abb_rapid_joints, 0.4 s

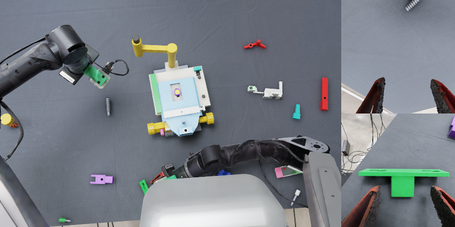R joints -4 157 -62 -26 -43 -26, 186 83 32, -30 76 -58, 93 36 -1, 51. L joints -43 145 -88 12 90 73, 543 267 229, 18 13 -98, -74 67 -5, 51. Camera 169 47 1035, 26 -3 -97, -10 -99 0
T_ROB_R: MoveAbsJ [-4.1,156.9,-61.7,-25.6,-43.4,-26.0], vmax, fine, tool0;
T_ROB_R: g_MoveTo 51.0;
T_ROB_L: MoveAbsJ [-43.2,144.9,-87.9,12.2,90.4,73.5], vmax, fine, tool0;
T_ROB_L: g_MoveTo 50.7;

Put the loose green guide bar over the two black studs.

T_ROB_R: MoveAbsJ [-5.1,158.0,-63.1,-26.1,-43.3,-26.6], vmax, fine, tool0;
T_ROB_R: g_MoveTo 51.9;
T_ROB_L: g_MoveTo 49.8;
